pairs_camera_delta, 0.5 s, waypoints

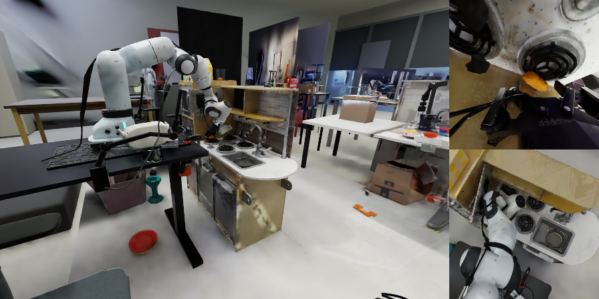R -119 -99 1571, -40 62 68, -57 41 -71, 83. Camera 480, 0 -94 -34

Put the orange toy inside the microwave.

position x=-1 y=+3 z=-14 rotation rx=+0.2 ry=+0.0 rz=+0.2 grip=-62
